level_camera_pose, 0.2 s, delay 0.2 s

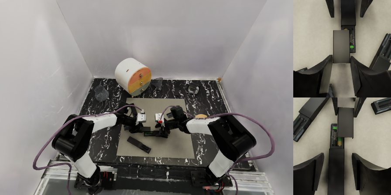R 41 772 342, -88 47 0, -1 -2 100, 56. L -53 769 355, 81 58 -3, -1 -4 -100, 33. Camera 817, -2 78 62, 100 3 0
R510693336412547500499498600056 L487692339581558497499496400033

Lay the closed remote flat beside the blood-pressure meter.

R511698334412548500499500600056 L488691335584555501500501400018
